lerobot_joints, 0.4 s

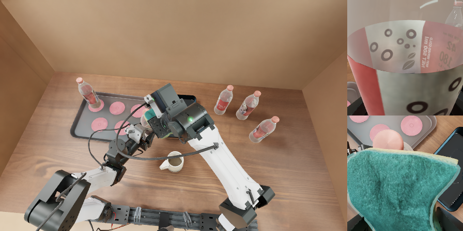R joints 43 103 121 -76 0 -1, 309 39 323, 38 36 -85, 69 -73 0, 56. L joints -17 84 16 62 13 3, 349 100 174, 85 -51 -11, -51 -86 -1, 62. Camera 26 -20 895, 48 2 -88, 8 -100 2
{"right_j1.pos": 43.0, "right_j2.pos": 103.3, "right_j3.pos": 120.7, "right_j4.pos": -76.3, "right_j5.pos": 0.1, "right_j6.pos": -0.6, "right_grip.pos": 57, "left_j1.pos": -17.1, "left_j2.pos": 84.4, "left_j3.pos": 16.1, "left_j4.pos": 61.6, "left_j5.pos": 13.5, "left_j6.pos": 2.5, "left_grip.pos": 63}

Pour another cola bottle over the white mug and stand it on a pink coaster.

{"right_j1.pos": 41.2, "right_j2.pos": 103.2, "right_j3.pos": 128.0, "right_j4.pos": -77.4, "right_j5.pos": 0.2, "right_j6.pos": -0.5, "right_grip.pos": 30, "left_j1.pos": -10.4, "left_j2.pos": 93.6, "left_j3.pos": 20.8, "left_j4.pos": 64.9, "left_j5.pos": 5.2, "left_j6.pos": 1.1, "left_grip.pos": 50}
